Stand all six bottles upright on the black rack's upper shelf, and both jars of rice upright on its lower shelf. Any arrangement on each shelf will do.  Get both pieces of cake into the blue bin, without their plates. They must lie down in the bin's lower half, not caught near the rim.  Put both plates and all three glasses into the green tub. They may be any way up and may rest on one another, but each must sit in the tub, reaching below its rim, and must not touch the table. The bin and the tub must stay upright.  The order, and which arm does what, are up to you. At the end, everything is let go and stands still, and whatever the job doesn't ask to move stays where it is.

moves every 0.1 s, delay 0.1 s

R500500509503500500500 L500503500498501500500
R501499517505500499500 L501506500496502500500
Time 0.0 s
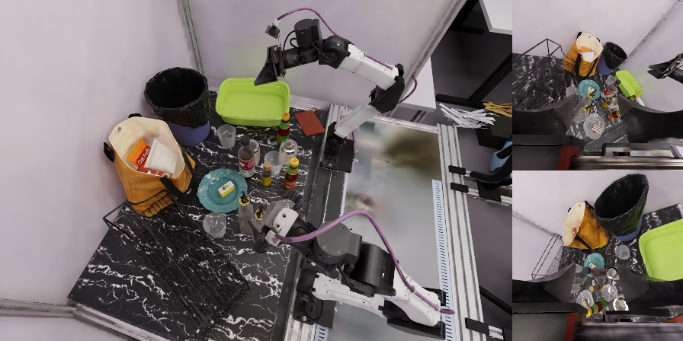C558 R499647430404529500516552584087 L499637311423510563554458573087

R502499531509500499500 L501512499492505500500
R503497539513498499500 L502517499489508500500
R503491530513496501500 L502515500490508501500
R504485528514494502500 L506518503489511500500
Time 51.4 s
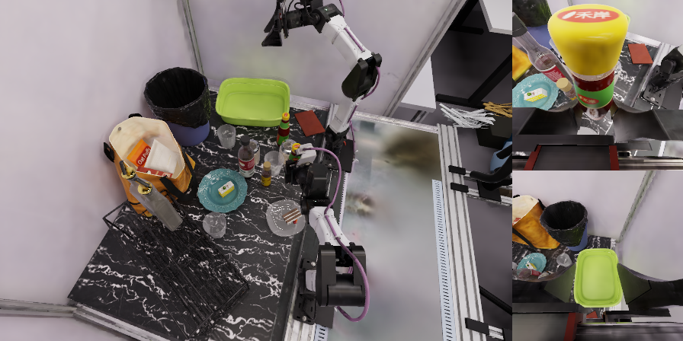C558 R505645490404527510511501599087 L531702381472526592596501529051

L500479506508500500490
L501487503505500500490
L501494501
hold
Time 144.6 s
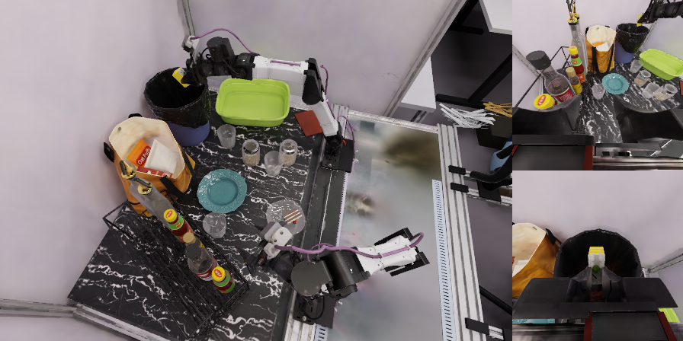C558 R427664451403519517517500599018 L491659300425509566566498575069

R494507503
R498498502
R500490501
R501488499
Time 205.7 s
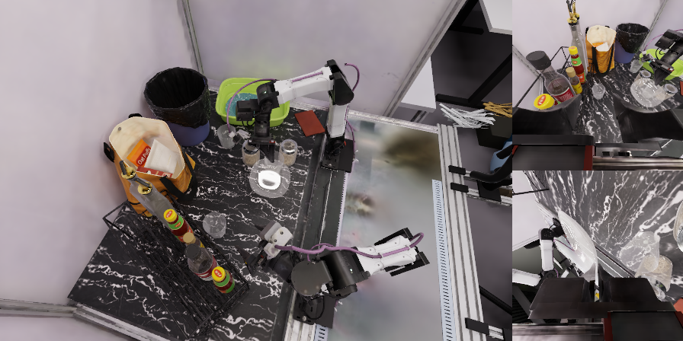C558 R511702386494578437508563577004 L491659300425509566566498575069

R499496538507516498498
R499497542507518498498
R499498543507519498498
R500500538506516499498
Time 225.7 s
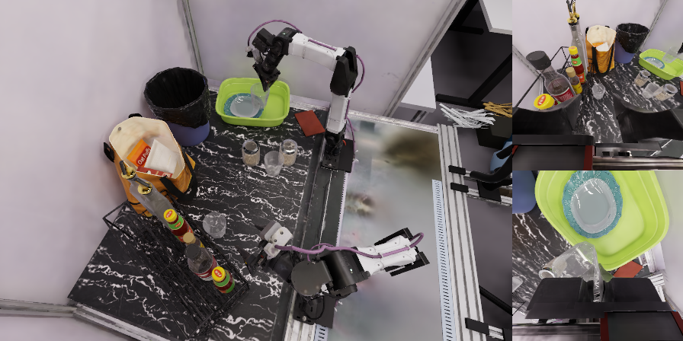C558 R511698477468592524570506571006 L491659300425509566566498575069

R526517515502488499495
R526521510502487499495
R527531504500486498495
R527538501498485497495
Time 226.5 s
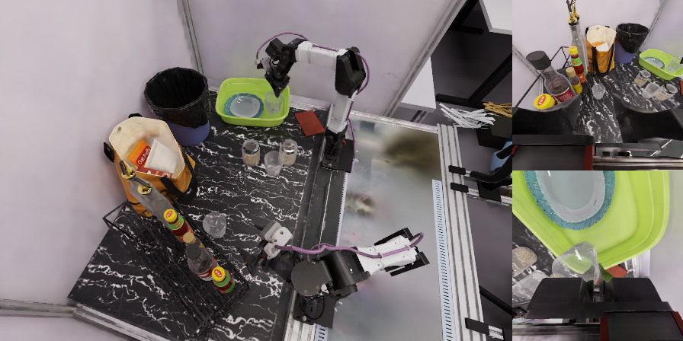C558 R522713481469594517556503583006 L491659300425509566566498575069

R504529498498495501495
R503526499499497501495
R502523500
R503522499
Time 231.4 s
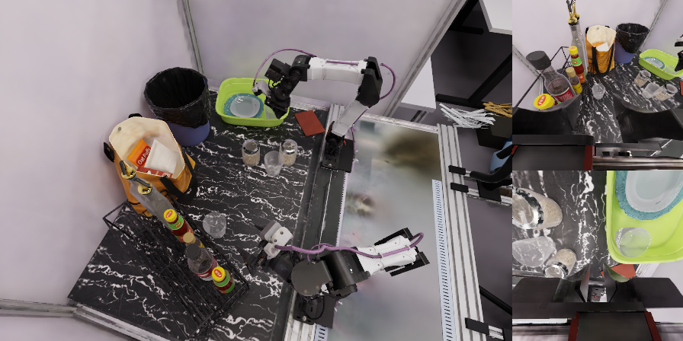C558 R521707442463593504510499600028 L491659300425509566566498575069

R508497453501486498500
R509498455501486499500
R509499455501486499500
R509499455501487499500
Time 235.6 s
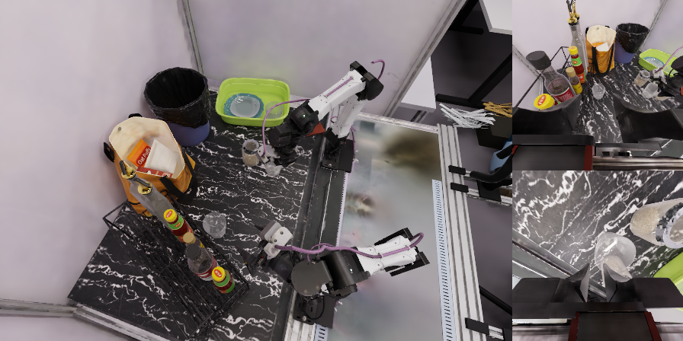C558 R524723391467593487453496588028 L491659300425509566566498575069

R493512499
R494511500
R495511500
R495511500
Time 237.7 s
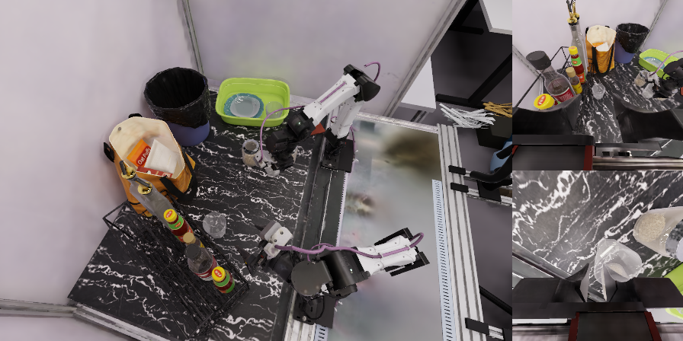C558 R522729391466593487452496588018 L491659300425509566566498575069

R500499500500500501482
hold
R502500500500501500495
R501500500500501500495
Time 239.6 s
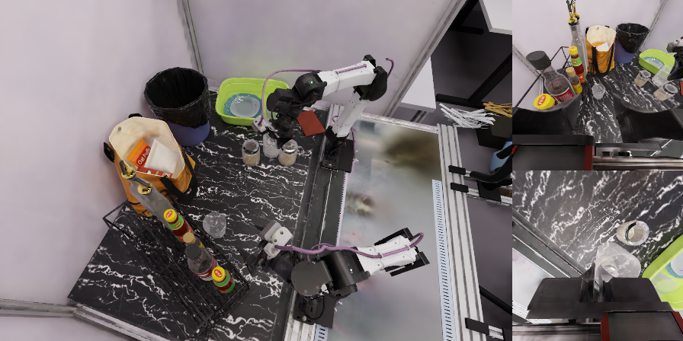C558 R518695395459587472453506588006 L491659300425509566566498575069

R502486497498496502495
R500486496498497504495
R498485496498497504495
R498487497498498504495
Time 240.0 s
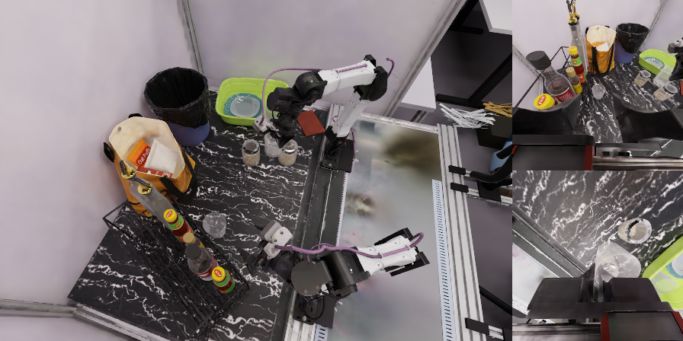C558 R519694394460587471451507587006 L491659300425509566566498575069

R498491499499499503495
R500496499
hold
hold
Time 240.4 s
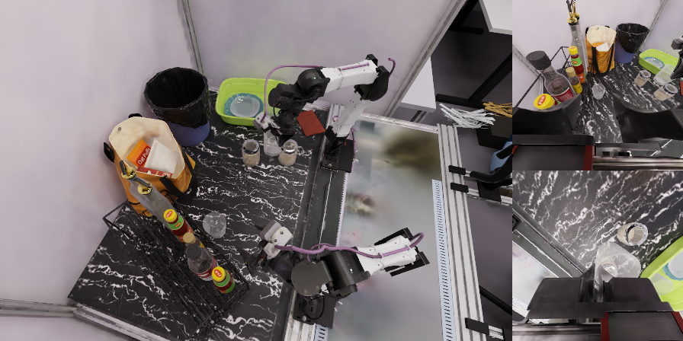C558 R519691394458585469450507586006 L491659300425509566566498575069

hold
R499498511
R498495522501502499495
R498494535503503499495
R498494543504505499495
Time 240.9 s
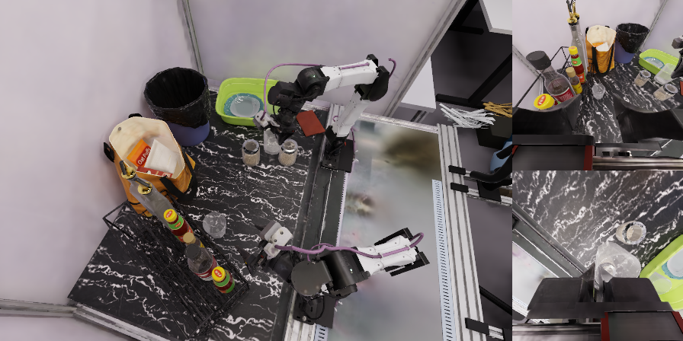C558 R517690401457586472453506588006 L491659300425509566566498575069

R500497539505503498495
R502499540505503497495
R503499541505503497495
R502501545505505497495
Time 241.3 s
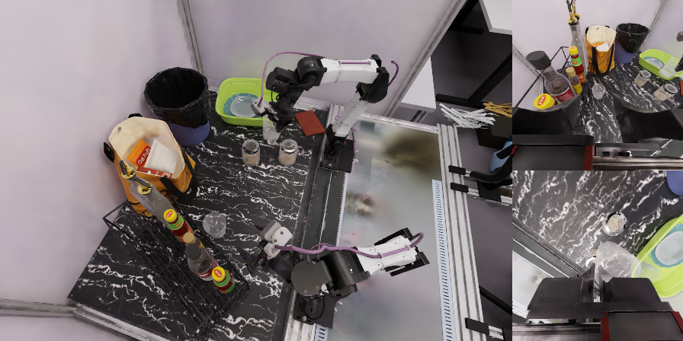C558 R517688412456587478459502591006 L491659300425509566566498575069

R502503532504503497495
R502503531504503497495
R501503533504503496495
R500502542504505496495
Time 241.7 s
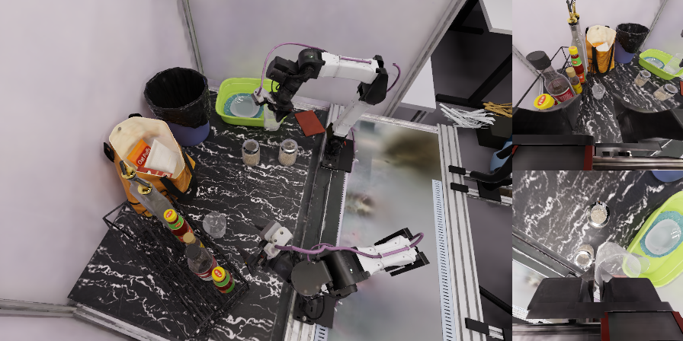C558 R518688423456588484464499593006 L491659300425509566566498575069

R499503534503505496495
R500504533503504496495
R501504534503504496495
R501503543503505496495
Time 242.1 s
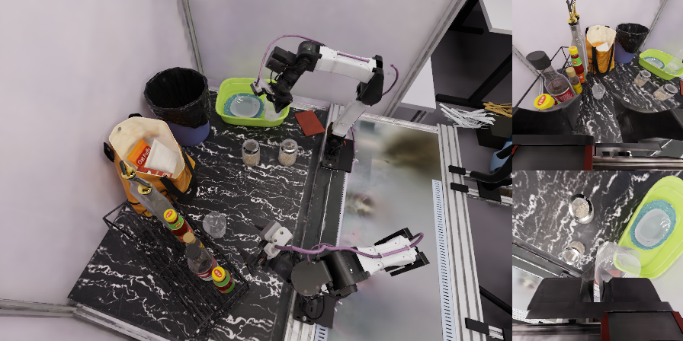C558 R518687434456589490470496595006 L491659300425509566566498575069

R501504534502504497495
R501505532502503496495
R501505533501503497495
R500504541501505497495
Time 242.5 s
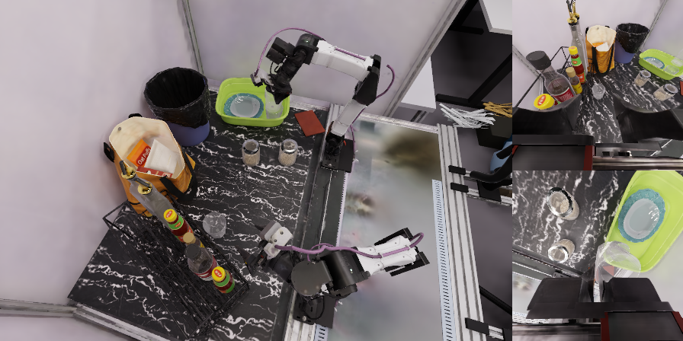C558 R518686448456590496478493597006 L491659300425509566566498575069

R500505534501504497495
R501506532500503497495
R501507533500503497495
R501506541500504497495
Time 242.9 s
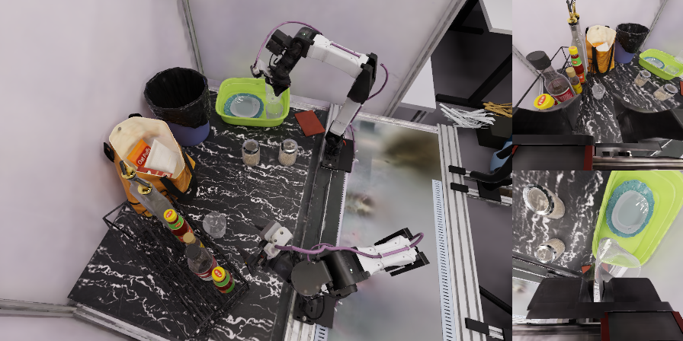C558 R518686457456590500482492598006 L491659300425509566566498575069

R501507533500503497495
R501510532499502497495
R501512532499502498495
R501512540499503499495
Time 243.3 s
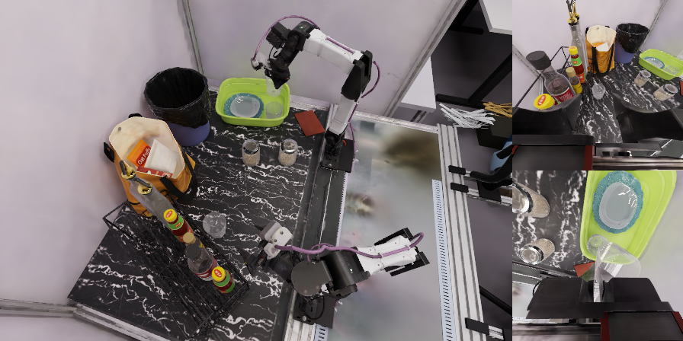C558 R519687468458590503487490599006 L491659300425509566566498575069

R501512532499503499495
R499515532498502499495
R497518532498502500495
R496520538498503500495
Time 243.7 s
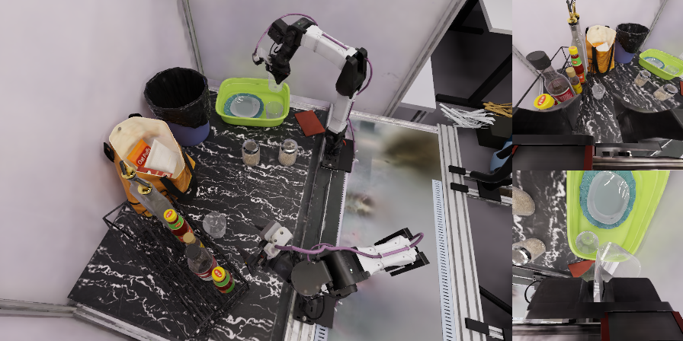C558 R520690478459591505492491599006 L491659300425509566566498575069

R499529541498504500495
R498534538497504500495
R496530529498503500495
R496537522497503499495
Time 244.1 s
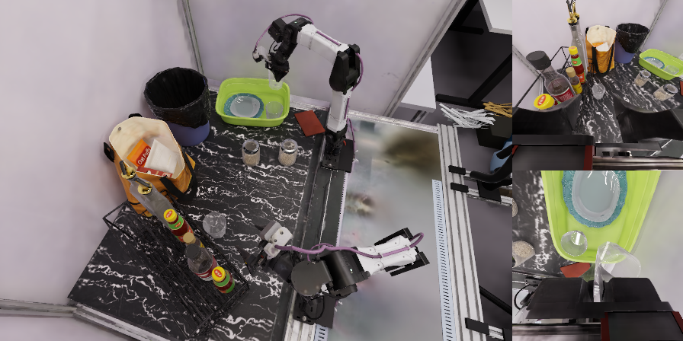C558 R521697490461592506498493600006 L491659300425509566566498575069

R497544518496503498495
R499545514496503498495
R501551510495503497495
R500550506496503497495
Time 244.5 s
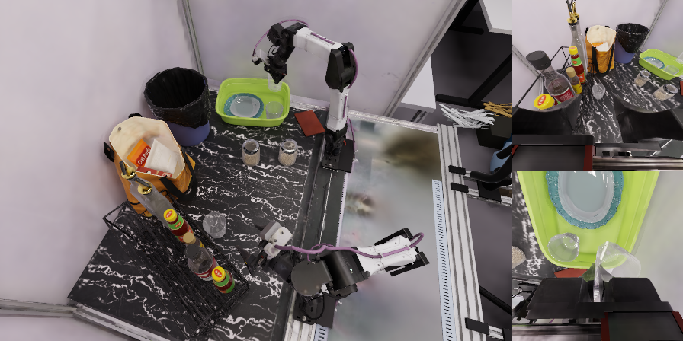C558 R521706495462592505500495600006 L491659300425509566566498575069

R499547503497503497495
R499537503497503498495
R500533503498502498495
R501530502498502499495
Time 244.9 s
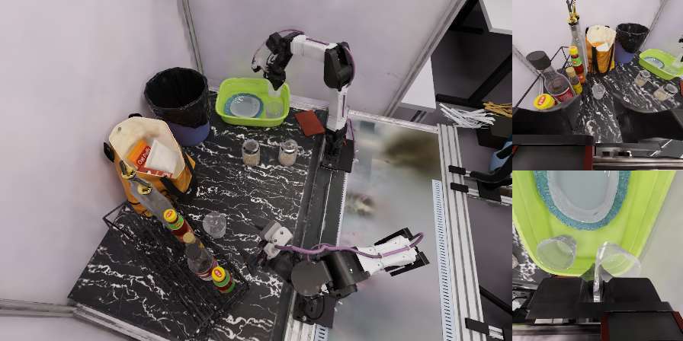C558 R520715496463593504501496600006 L491659300425509566566498575069

R502532499498502498495
R503531498497502498495
R503528499498502498495
R502526499498502498495
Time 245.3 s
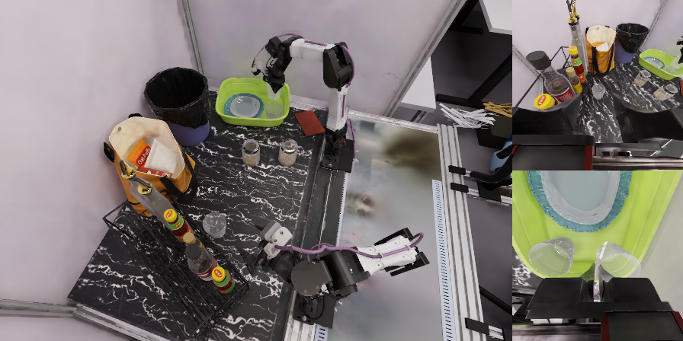C558 R520719496463593505501495600006 L491659300425509566566498575069

R503525498497502498495
R503525498497502497495
R504526497497502497495
R505524496497502497495
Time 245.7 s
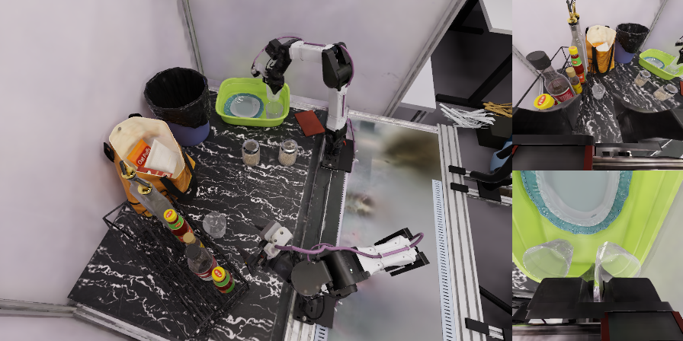C558 R520722497462592505501495600006 L491659300425509566566498575069

R505521496497502497495
R505518496497502497495
R504516497497502497495
R505516496496502497495
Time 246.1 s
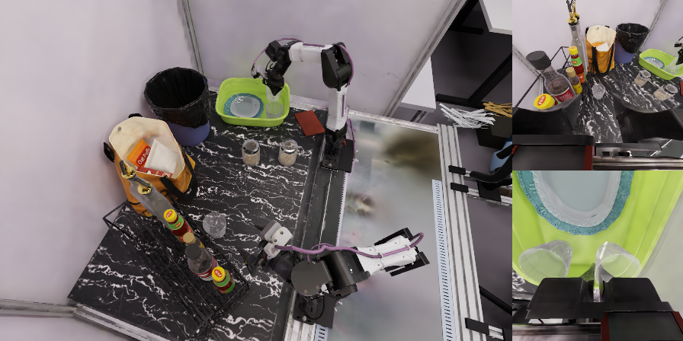C558 R520723497462592505501494600006 L491659300425509566566498575069

R505516496496502497495
R505515496497502497495
R505510496497502498495
R503504499
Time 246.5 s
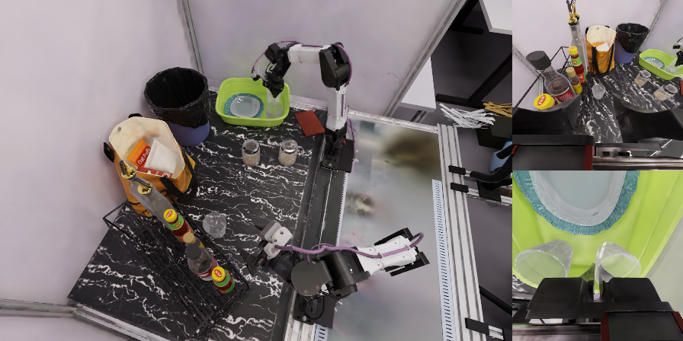C558 R521727495465593503501498600006 L491659300425509566566498575069

hold
hold
hold
hold
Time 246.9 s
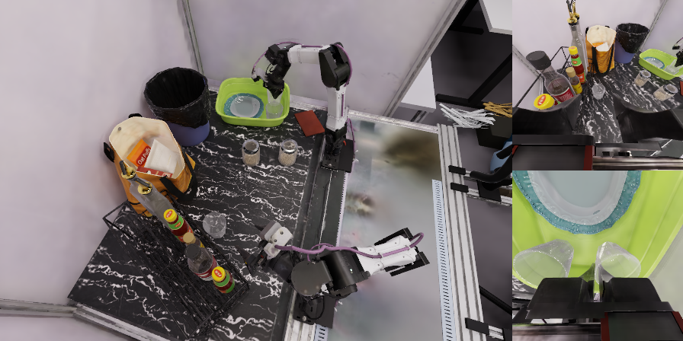C558 R521727495464593503502498600006 L491659300425509566566498575069

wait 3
R499499500501500500523
R499499500501500500523
R499499500501500500521
hold
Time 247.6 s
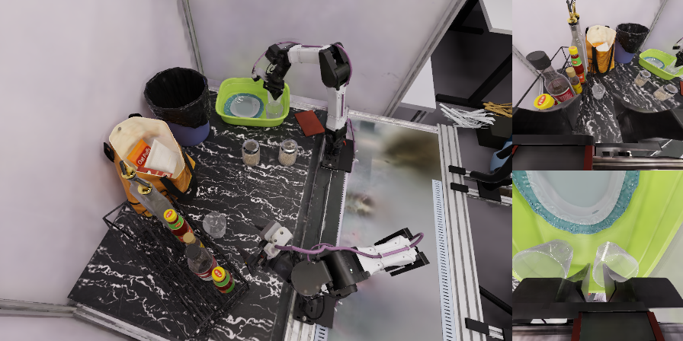C558 R521727496464593503503497600027 L491659300425509566566498575069

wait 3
R502491499
R503484499
R504474498
R504464498
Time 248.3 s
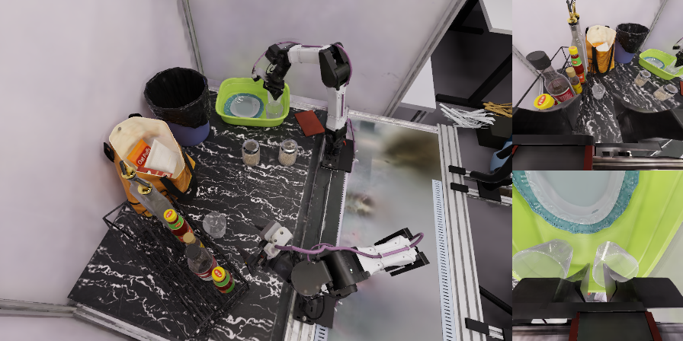C558 R521727495465594503503498600027 L491659300425509566566498575069

R500462492
R498465484
R494471471
R489475461499499500500
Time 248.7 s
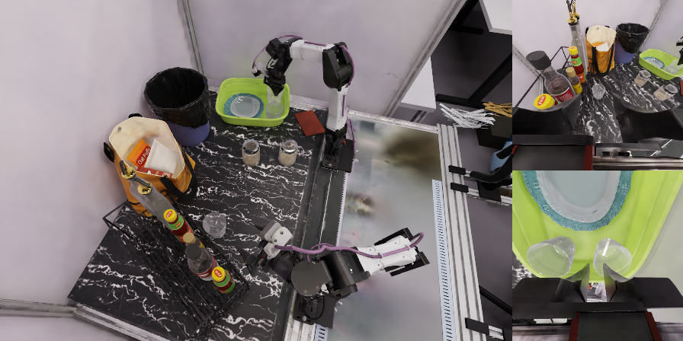C558 R521718493464593505504496600027 L491659300425509566566498575069

R488481466
R489485462
R491490460497500499500
R493493462497500499500
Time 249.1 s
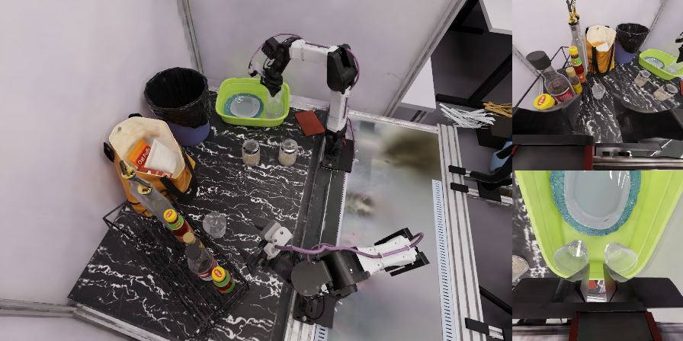C558 R516714485463593505502496600027 L491659300425509566566498575069

R490491457497499499500
R490491457498499500500
R489491456
R488492453498498500500
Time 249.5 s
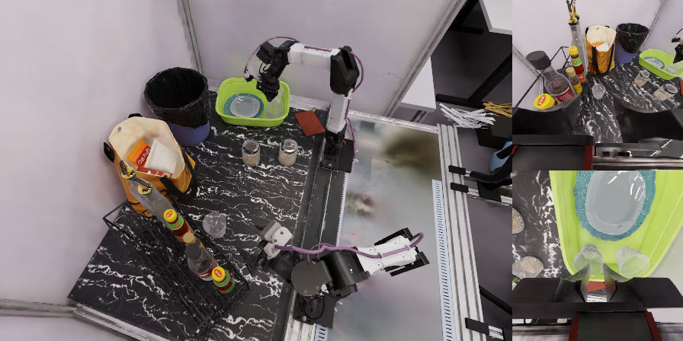C558 R511711473462593502499498600027 L491659300425509566566498575069

R487491454
R487492454498499500500
R486493454498499500500
R486493454498499500500
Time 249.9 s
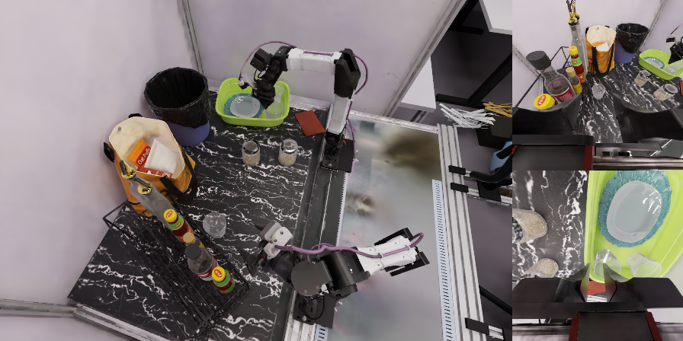C558 R505709459461592500496499600028 L491659300425509566566498575069

R486493455498499500500
R486492455
R485491455499500502500
R483489456499500502500
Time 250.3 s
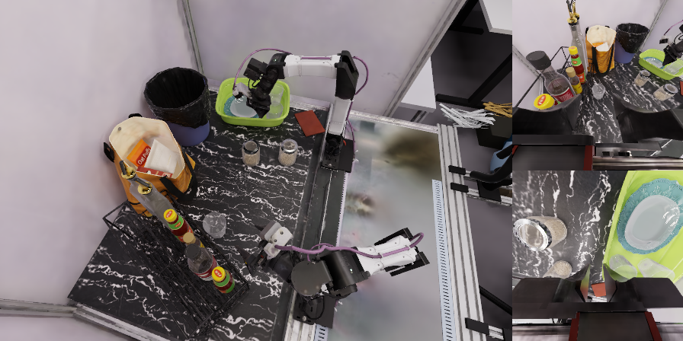C558 R501709445463593497493501600028 L491659300425509566566498575069

R481488457499500503500
R479487458499500504500
R477489458499500504500
R477493457499500503500
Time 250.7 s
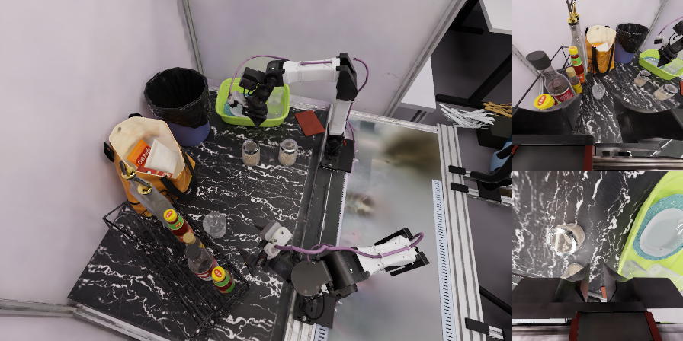C558 R496707430461592494490503599028 L491659300425509566566498575069

R476496457
R476497457500500503500
R475496457500500504500
R475496457500500505500
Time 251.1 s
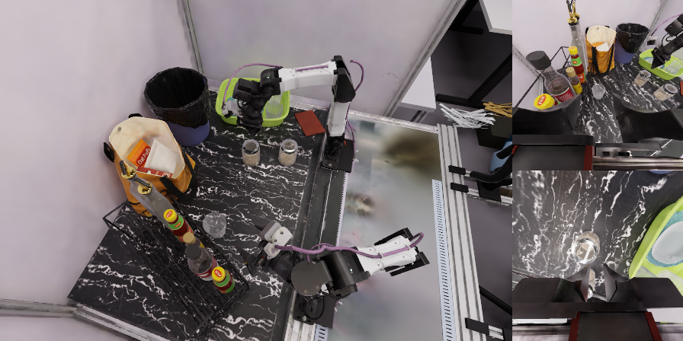C558 R491707418461592492488503599028 L491659300425509566566498575069

R474495456500501505500
R474496456500501505500
R475497455500501505500
R476498456499501506500
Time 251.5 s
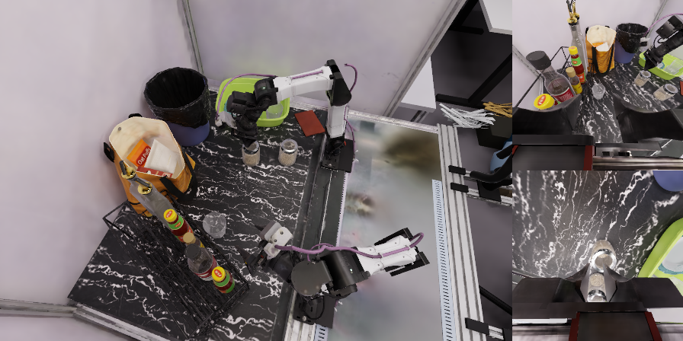C558 R486707404459591491486503599028 L491659300425509566566498575069

R476498455499500506500
R476498455500500506500
R475498454500500507500
R476499453500500507500
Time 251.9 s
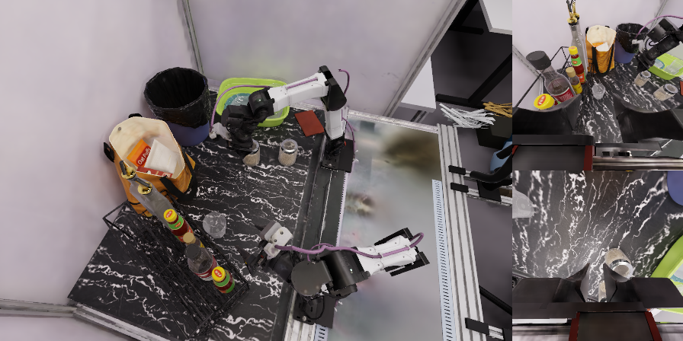C558 R480708391456589490484504599028 L491659300425509566566498575069

R478500454500500507500
R477499454499500508500
R477499454499500508500
R477499453499500509500
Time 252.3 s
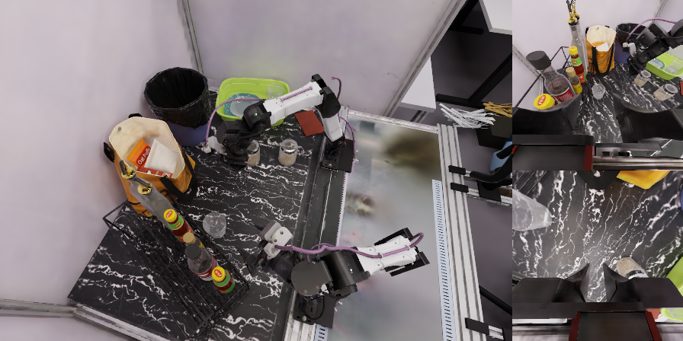C558 R476709377453588488482504598028 L491659300425509566566498575069

R477499452499499509500
R478500451498499509500
R478500451498499510500
R478500453498500510500
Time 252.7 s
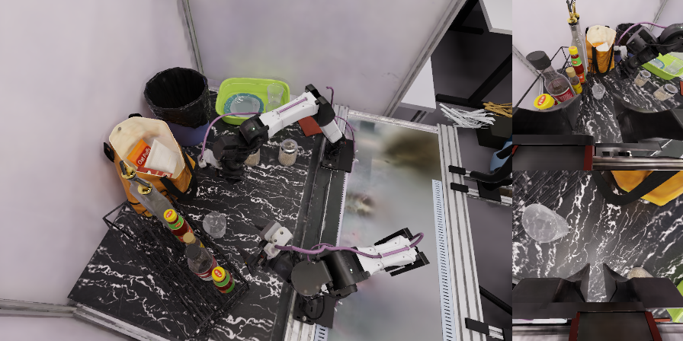C558 R470711361448584485479504598028 L491659300425509566566498575069

R480499456498500510500
R481498461498500510500
R484498467498500509500
R485496473498500508500
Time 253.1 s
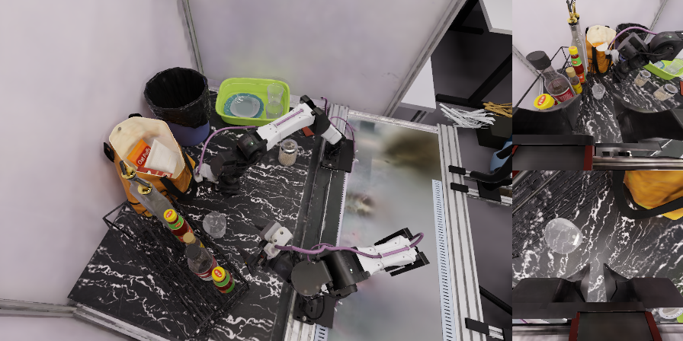C558 R467713351444581483478505597028 L491659300425509566566498575069

R487495480498500507500
R488495482498500506500
R490496483499500506500
R490496482499500506500
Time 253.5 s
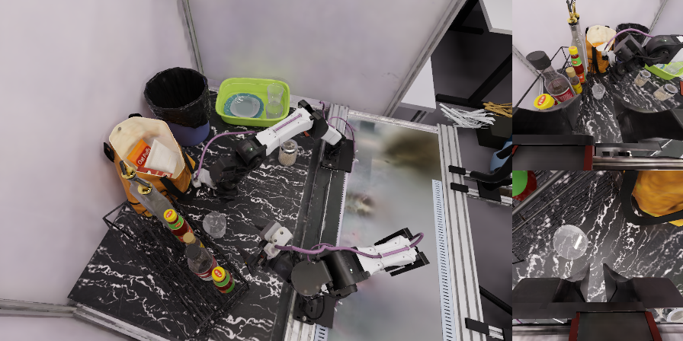C558 R465713348442579482478505597028 L491659300425509566566498575069

R492497482499500506500
R493497482499500506500
R492496483499500506500
R491495484499500506500
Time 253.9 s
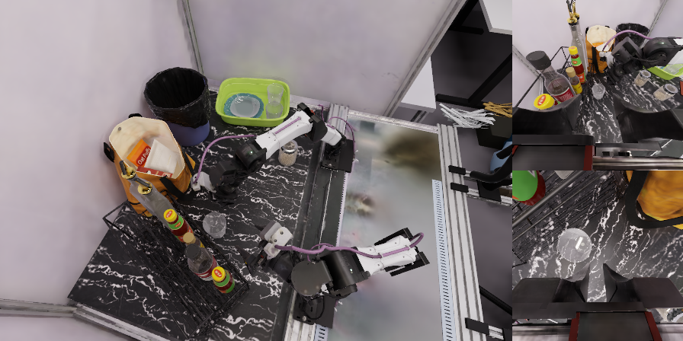C558 R464714345441578482477505597028 L491659300425509566566498575069

R492495486499500505500
R493496490499500504500
R494496492499500504500
R495496492499500504500
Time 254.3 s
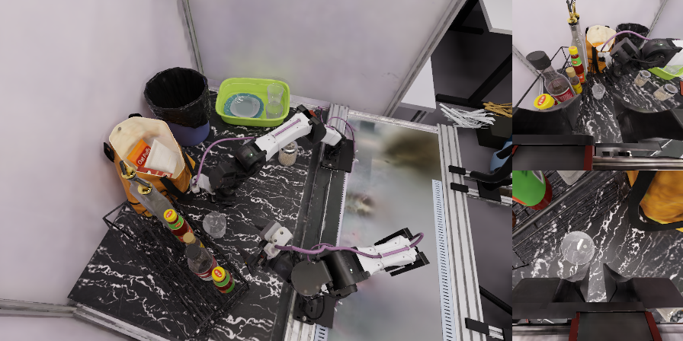C558 R464713343440578481477506597028 L491659300425509566566498575069

R495496492499500504500
R495496493500500504500
R496497494500500503500
R497498495
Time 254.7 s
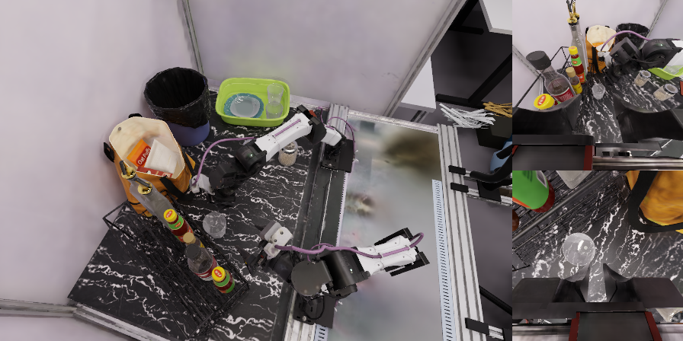C558 R463713342438576481477505597028 L491659300425509566566498575069

R498499497
hold
hold
hold
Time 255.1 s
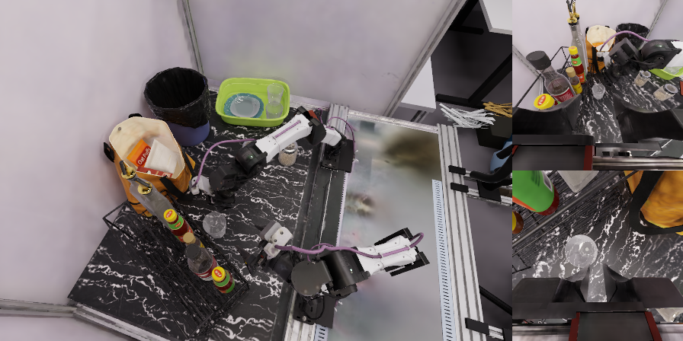C558 R462713341437575481477505597028 L491659300425509566566498575069

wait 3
R497506499
R494512498
R490522496
R488528496
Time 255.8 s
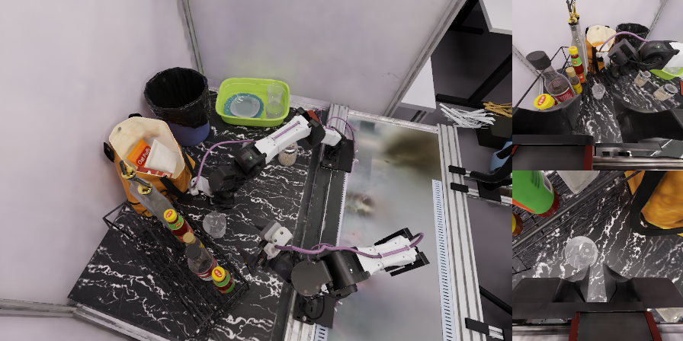C558 R461715341437575481477505597028 L491659300425509566566498575069

R488524497
R489520498
R490513499
R490509499
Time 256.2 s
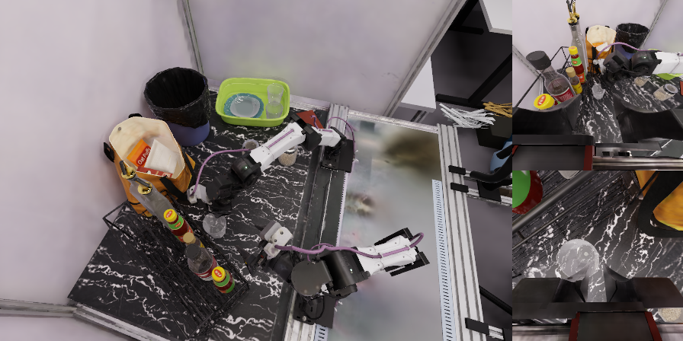C558 R459724339438576482477505597028 L491659300425509566566498575069

R491509500
R492509502
R493509503
R493508503
